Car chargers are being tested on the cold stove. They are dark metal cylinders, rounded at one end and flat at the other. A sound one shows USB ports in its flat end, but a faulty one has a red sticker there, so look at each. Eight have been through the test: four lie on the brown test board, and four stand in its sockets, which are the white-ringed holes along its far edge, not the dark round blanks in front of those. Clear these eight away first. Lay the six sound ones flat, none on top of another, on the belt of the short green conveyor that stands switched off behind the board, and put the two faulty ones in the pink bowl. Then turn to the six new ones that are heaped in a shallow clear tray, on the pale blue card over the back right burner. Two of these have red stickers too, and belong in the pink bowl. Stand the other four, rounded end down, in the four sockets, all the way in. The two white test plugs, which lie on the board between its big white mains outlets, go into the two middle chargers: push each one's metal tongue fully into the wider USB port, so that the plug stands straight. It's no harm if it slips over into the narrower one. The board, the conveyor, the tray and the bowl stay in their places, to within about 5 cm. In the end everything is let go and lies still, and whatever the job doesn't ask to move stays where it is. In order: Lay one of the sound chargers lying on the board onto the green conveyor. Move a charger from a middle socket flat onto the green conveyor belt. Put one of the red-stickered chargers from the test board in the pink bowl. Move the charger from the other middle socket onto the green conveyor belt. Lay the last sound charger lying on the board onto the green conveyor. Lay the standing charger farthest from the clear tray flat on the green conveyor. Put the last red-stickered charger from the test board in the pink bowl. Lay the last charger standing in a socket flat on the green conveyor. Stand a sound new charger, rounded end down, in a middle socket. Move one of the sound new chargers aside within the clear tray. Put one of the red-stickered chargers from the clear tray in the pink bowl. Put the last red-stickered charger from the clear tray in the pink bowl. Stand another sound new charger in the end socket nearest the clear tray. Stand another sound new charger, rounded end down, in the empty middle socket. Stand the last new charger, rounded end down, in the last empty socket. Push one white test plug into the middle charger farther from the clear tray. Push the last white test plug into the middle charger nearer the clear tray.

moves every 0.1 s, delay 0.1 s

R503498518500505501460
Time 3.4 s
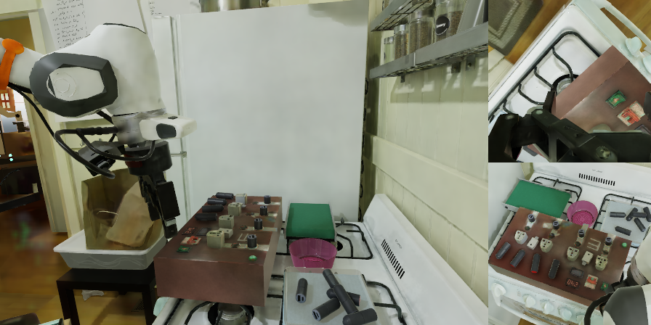C511 R462556380508599507447498585087e348469330

R507495536500511502460
R512495560499519503460
R517495578499525505470
R521498587498529506480
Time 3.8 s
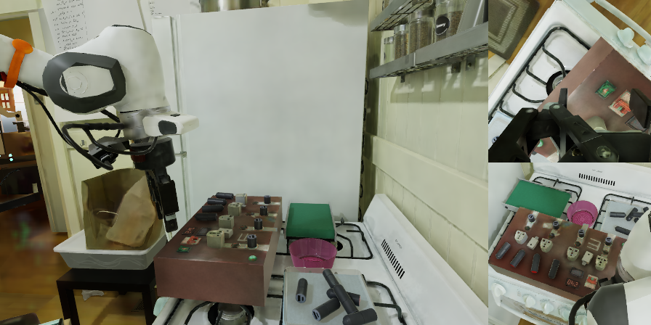C511 R462555389508600506457498590059e352466333

R523501590499531507490
R525503591499531507500
R526504591499532507500
R526506585499529506500
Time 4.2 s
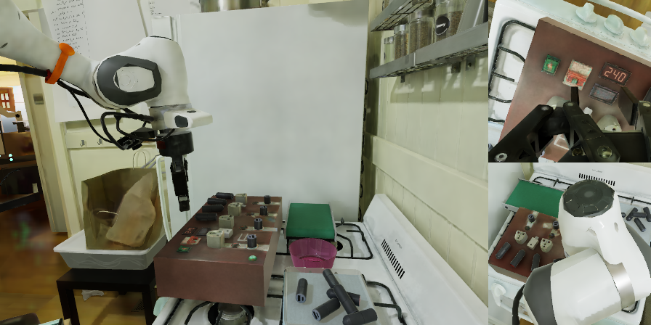C511 R466554413505600502485499599044e367460344

R524508579499526506500
R520507553498518504500
R516504529498511503500
R512500510498506502500
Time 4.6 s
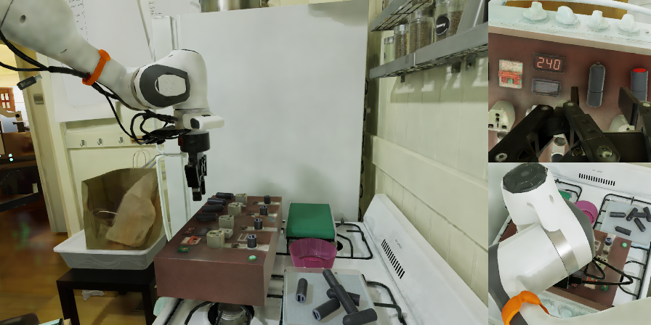C511 R471557435501600502508498600044e384458355

R508496501498504501500
R505494498498502500500
R502494497497502500500
R501496497
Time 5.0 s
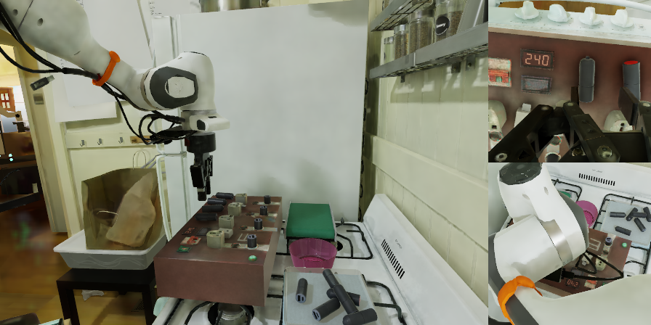C511 R473558437499600502511498599044e388458357

R500498498
hold
hold
hold
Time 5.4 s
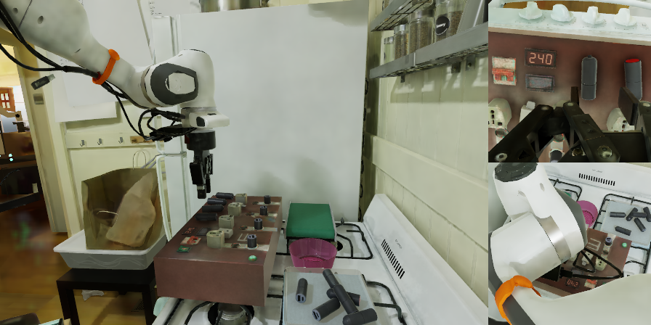C511 R473556436500600500512500599044e388458357

hold
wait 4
R501514500
R502528499501499500500
R502537498
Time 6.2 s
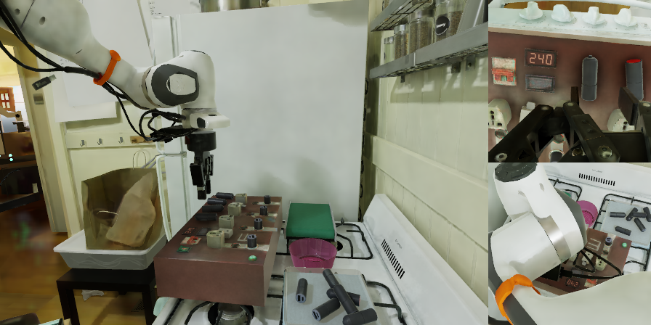C511 R473558436499600499512501599044e389458358

R502542498
R501537498
R501530498501499497500
R501522498502499497500
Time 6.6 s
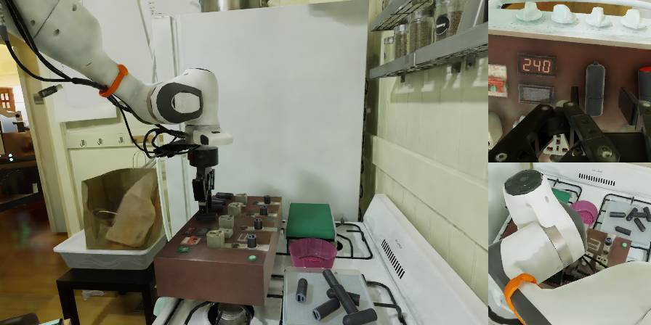C511 R473568436497600499512502599044e393459359

R500517499502499497500
R500512499502500497500
R500508499502500497500
R501505499502500497460
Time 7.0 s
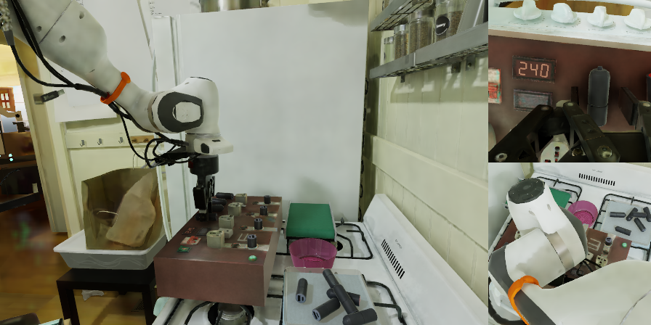C511 R473572436497600498511502599044e395459360

R501504499502500497460
R501503499502500497460
R501503499502500497469
R499496498501500498479
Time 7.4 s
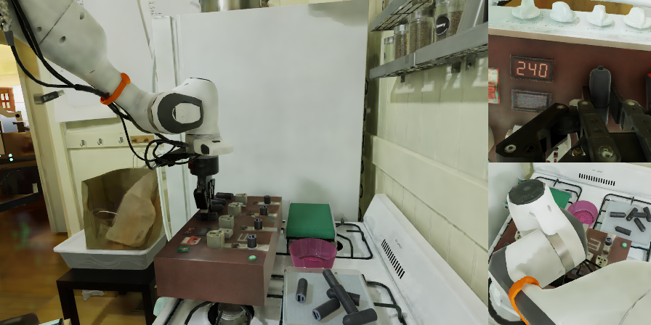C511 R474572436498600499511501599021e395459360

R498490496501500498479
R498477497500500499479
R498464498
R498467497
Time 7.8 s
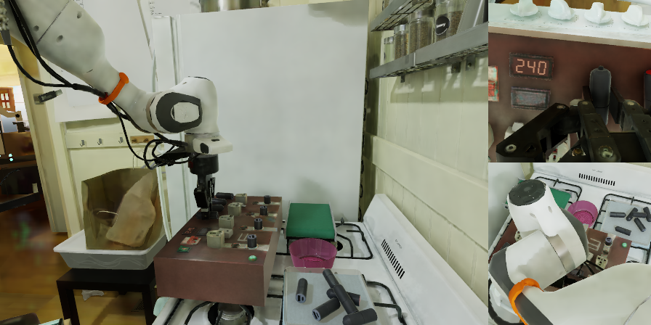C511 R474571436500600500511500599021e394459360

R497473497
R496483497
R496489497
R496492498
